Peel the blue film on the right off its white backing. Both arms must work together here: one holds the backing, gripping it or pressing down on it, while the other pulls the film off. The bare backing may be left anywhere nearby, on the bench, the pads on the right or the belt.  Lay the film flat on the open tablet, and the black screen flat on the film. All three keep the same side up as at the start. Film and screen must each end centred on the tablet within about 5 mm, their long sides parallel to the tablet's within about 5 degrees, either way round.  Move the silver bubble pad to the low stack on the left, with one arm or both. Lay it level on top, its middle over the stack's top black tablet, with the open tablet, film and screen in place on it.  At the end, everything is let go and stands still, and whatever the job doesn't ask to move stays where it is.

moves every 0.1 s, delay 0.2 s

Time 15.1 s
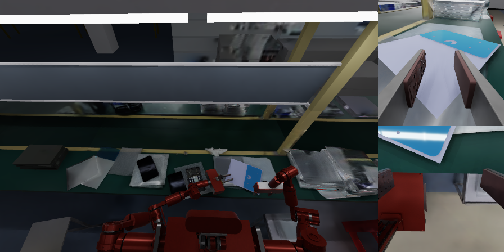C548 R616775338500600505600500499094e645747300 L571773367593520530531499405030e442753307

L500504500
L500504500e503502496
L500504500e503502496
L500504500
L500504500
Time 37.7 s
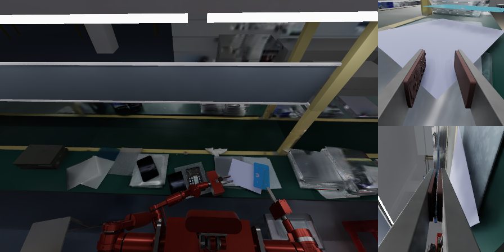C548 R628770348480501598500600499002e591763230 L572778367593520530530500405030e444753306

L500490500
L500490500
L500488500
L500487500
L500486501501500500491
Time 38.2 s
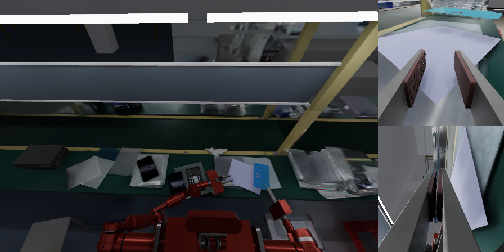C548 R628770348480501598500600499002e591763230 L571774367593520529530499405030e445755303

L500487501500500500491e498499503
L500492500e497499504
L500497500
hold
hold
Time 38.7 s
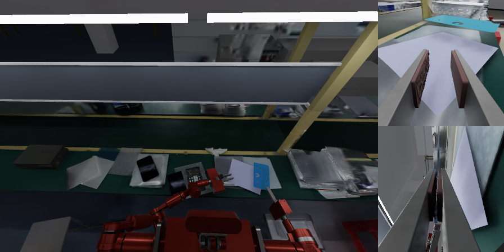C548 R628770348480501598500600499002e591763230 L571769367593520530531499405022e445755303

hold
L499500500e500501498
L498501499502499501500e499502497
L496502498503499502500e497504495
L493503497505500503500e496506493
L490503497505499503500e494508490
L488503496506498504500e492509488
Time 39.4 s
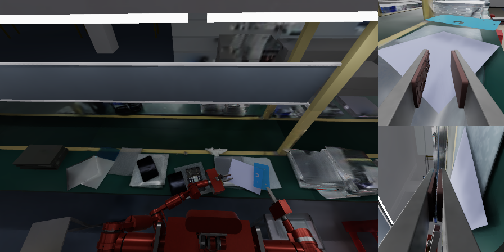C548 R628770348480501598500600499002e591763230 L570769366593521531531504405022e444757300

L485503496507497505500e491510486
L483502496508497505500e490511484
L482500495508496504500e489511482
L480497495509495504500e489511481
L478495495510495504500e488511480
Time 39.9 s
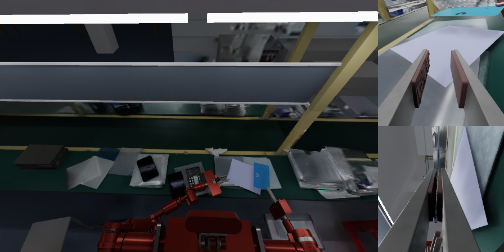C548 R628770348480501598500600499002e591763230 L562769365589523539536518408022e439762293

L476492496509494504500e488510479
L474489496509493503500e488510478
L473486496510492503500e487509478
L472483495510492502500e487508478
L471480495510492501500e488507478
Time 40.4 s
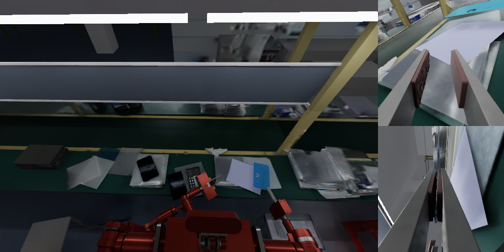C548 R628770348480501598500600499002e591763230 L549764363582519554545536418022e433767283

L471479495509492501500e489506478
L472477495508492500500e490505479
L472477495507492499500e490504481
L473478495507492499500e490503482
L476480495507493499500e491502484
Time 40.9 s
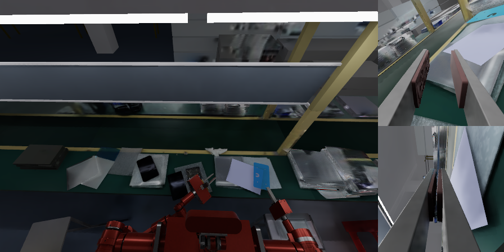C548 R628770348480501598500600499002e591763230 L534752361573509568556548433022e426770273

L479483495506494499500e493502486
L482486496504495499500e494501489
L487489497502496500500e496501493
L492494499e498500496
L496498500e499500497
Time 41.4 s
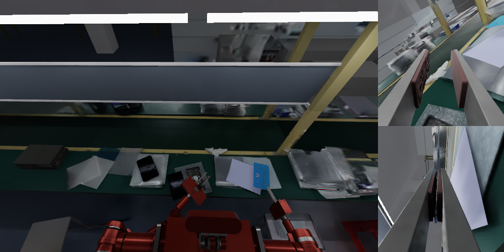C548 R628770348480501598500600499002e591763230 L524743359566501575564552443022e423771266

hold
hold
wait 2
L499503500501499501500e501500496
L495511500501497504500e500500491
L490521499500495507500e499500487
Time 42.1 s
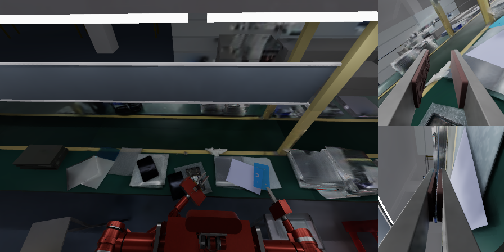C548 R628770348480501598500600499002e591763230 L523743358566501576564553444022e422771264

L484530498500492511500e498500482
L479536495501490515500e498499478
L474538491501489517500e497499474
L470537486502488519500e497497471
L468534482503488520500e497496469
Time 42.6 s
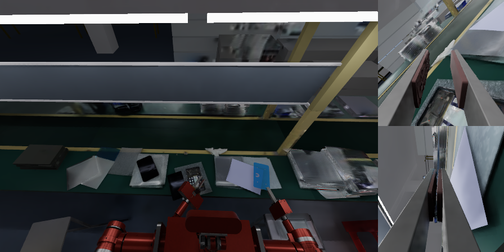C548 R628770348480501598500600499002e591763230 L514758357552512585558568455022e421771255

L468529478504488520500e497494468
L469522473505488520500e498493467
L471515470506490519500e497492468
L474508469507491518500e496491469
L478501468507492517500e497490471
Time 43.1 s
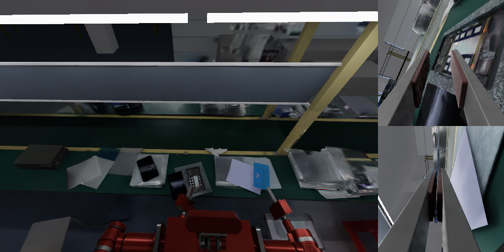C548 R628770348480501598500600499002e591763230 L496772346525518595536589474022e419768239

L483496469507494514500e497490474
L487494471506495511500e497490477
L490493476505497509500e498492482
L494494482504498507500e498494487
L497496489503499504500e499496492
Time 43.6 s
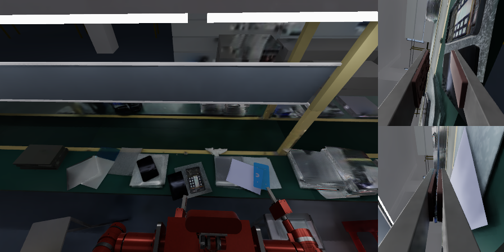C548 R628770348480501598500600499002e591763230 L487770331511510599516598489022e418763227

L499498496e500498497
hold
hold
hold
hold
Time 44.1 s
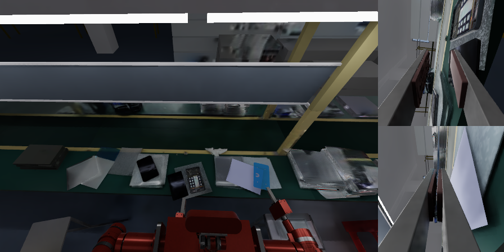C548 R628770348480501598500600499002e591763230 L486769328510507599513599492022e416762225

L493511498501499502500e496501502
L477534494503497508500e485504509
L463547492506495512500e477506514
L467535495506497509500e481505513
L484513499503499504500e490502506
L496502500
hold
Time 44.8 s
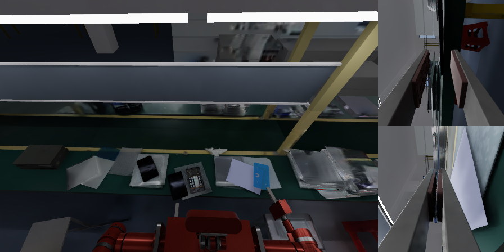C548 R628770348480501598500600499002e591763230 L473785326504501600500600499022e410764228

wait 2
R496500501501499500499e500500499
R487500502502498500499e499499496
R474498504502497499499e497497491
R462498505503496499499e496495487
R452499504503495499499e496493483
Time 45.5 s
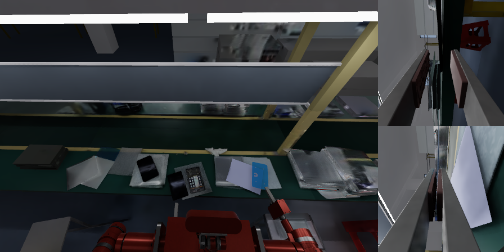C548 R623770349477499597501600501002e591763228 L473785326504501600500600499022e409764229

R444500501502494500499e496492481
R437501497502494501499e496490479
R434503493501494501499e496489478
R432504489499494502499e497488478
R433505485498494503499e497488479
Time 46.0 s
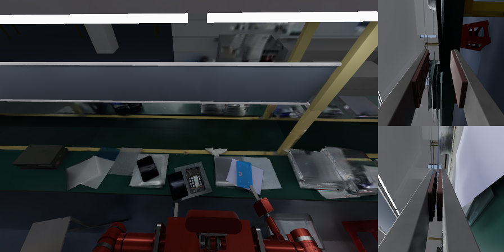C548 R592770350467495594502600506002e589758219 L473785326504501600500600499022e409764229

R437506482498494503499e498489481
R444505481497495503499e499489483
R453504482496496502499e499490486
R464503485497496502499e499493490
R479502491498498501499e500496494
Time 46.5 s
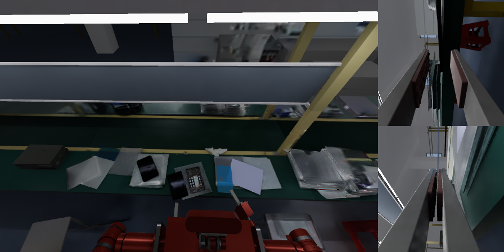C548 R560772342458498591498600502002e588753210 L473785326504501600500600499022e409764229

R492500497e500498498
R499500499
hold
hold
hold
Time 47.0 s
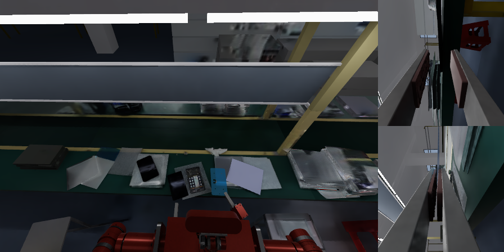C548 R555773340457499590497600500002e588752208 L473785326504501600500600499022e409764229

R495499502501499501499e502503503
R481495507502497502499e507509509
R465492511502494502499e512516517
R452492511501491501499e517520524
R445497507501489500499e520522529
R445504501500489498499e521521531
R451510496499489496499e520518530
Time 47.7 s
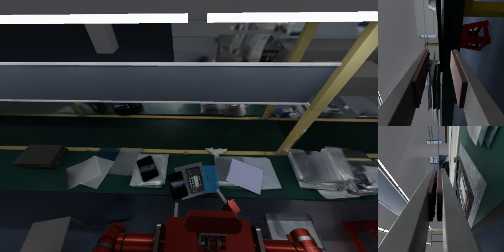C548 R535770345446495584494600502002e594759216 L473785326504501600500600499022e409764229

R462513494499491495499e516513525
R478510496500494496499e510508516
R492504498e504503506
hold
hold
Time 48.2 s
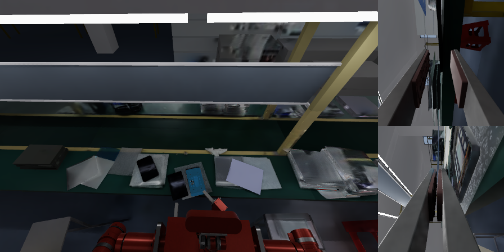C548 R518774344435500576500600500002e601765226 L473785326504501600500600499022e409764229

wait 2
R501507502499501499499e497500500
R501520503498501498499e494500501
R501523503e494500502
R501511502e497500501
hold
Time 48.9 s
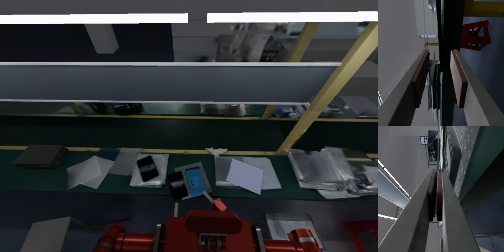C548 R519781344435503576502600499002e600765227 L473785326504501600500600499022e409764229

hold
hold
hold
R500500500499500500516
R500500500499500500516
R500499500500500500508
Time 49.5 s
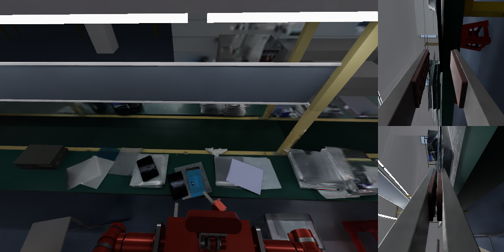C548 R519782345436503577502600498009e600765227 L473785326504501600500600499022e409764229

hold
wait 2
R501500494
R503500489
R503501489
R503501490
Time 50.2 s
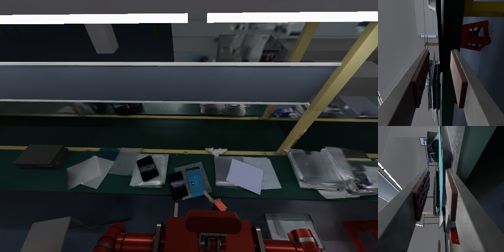C548 R519781343436503577501600497017e600765226 L473785326504501600500600499022e409764229

R502500491
R502500492
R502500492
R502500494
R501495496
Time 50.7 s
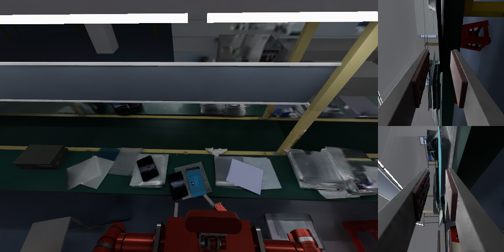C548 R520781338436503576501600497017e600763221 L473785326504501600500600499022e409764229

R501489496
R501487495
R501487495
R501491497
R501497499
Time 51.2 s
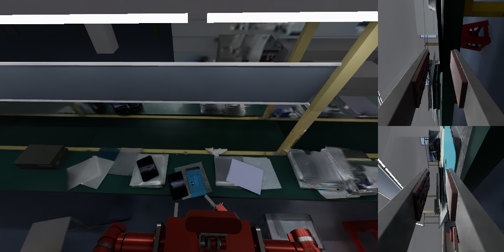C548 R521776336436503577502600498017e602762219 L473785326504501600500600499022e409764229

hold
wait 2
R504500499e504500500
R514499499501499500500e515500500
R527498498501497500500e529500500
R537497495501495500500e542498501
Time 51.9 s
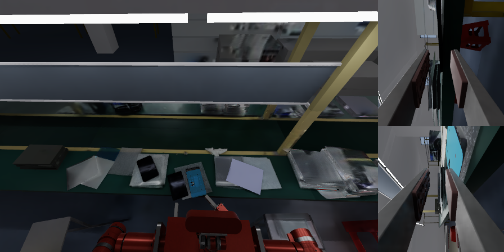C548 R523775335435502576502600498017e608761218 L473785326504501600500600499022e409764229

R543495491501493499500e551494502
R543493488500491498500e556489503
R540492485499489496500e557485505
R536492482498488495500e555481506
R531494480497489494500e550479506
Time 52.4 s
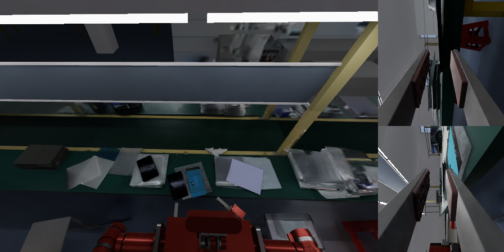C548 R544771329425504566502600497017e631758219 L473785326504501600500600499022e409764229

R525496481496490494500e542479506
R518498485497492494500e531482505
R511499491498495496500e518489503
R504500496e507496501
hold
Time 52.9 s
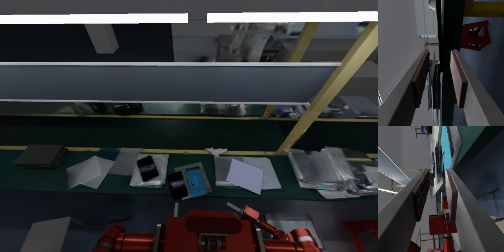C548 R556769321416514553512599492017e650750221 L473785326504501600500600499022e409764229

hold
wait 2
L500500512e500503506
L500500534500501500500e499507518
L499499538e499508520
L499499519e499504510
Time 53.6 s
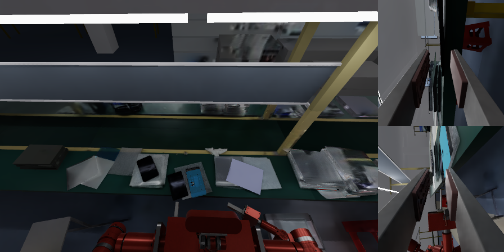C548 R556769321416514553512599492017e652749221 L474785332506500600500600500022e409765231

L500500504
hold
hold
hold
L500500500500501500478
L500500500500501500478
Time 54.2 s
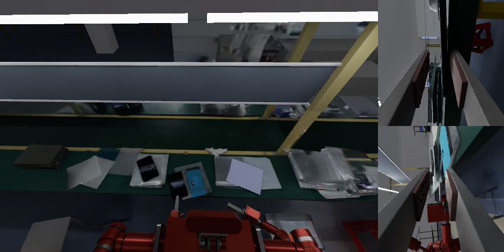C548 R556769321416514553512599492017e652749221 L474784337506500600500600500022e410766235

L500500500500500500494
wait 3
L501499501
L503498501
L505493501503500493496
L505489502506500485496e509500499
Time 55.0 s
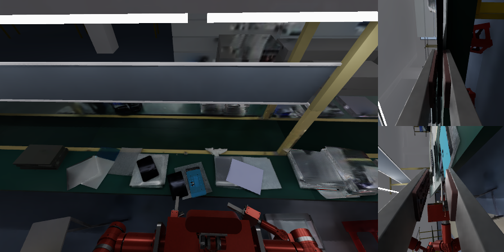C548 R556769321416514553512599492017e652749221 L474785337506501600500600499005e410766235

L505487503503500493496e511497490
L506487502499500504496
L506487502498500505496
L506488502497500505496
L506488502497500506496
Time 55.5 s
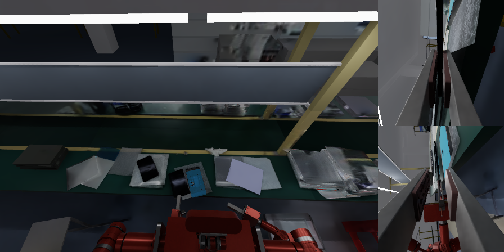C548 R556769321416514553512599492017e652749221 L477778339506498600507600502005e414765232

L506488502498500505496e514493485
L503493501e510495489
hold
hold
hold
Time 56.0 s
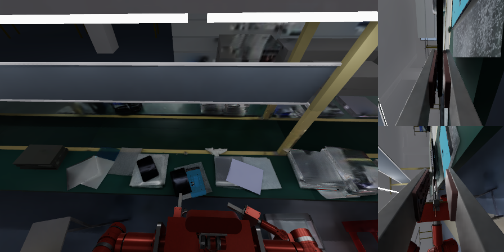C548 R556769321416514553512599492017e652749221 L479774339507501600501600499005e421763227

L529500497499503500496e516500502
L582496490499510500496e545499507
L593489489501512500496e550497509
L546490495501506500496e526498506
L509496500
hold
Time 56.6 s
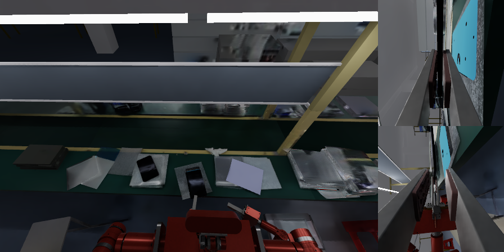C548 R556769321416514553512599492017e652749221 L507771334519500598500600500005e432763229

hold
hold
L501509499e500502505
L502527499e500505512
L501530499e501505514
L499514500e501503508
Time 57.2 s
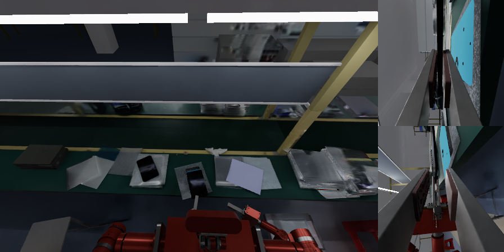C548 R556769321416514553512599492017e652749221 L507777334519501598500600499005e433763231

hold
hold
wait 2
L500500500500499500514
L500500501500499500513
L500500501500500500505
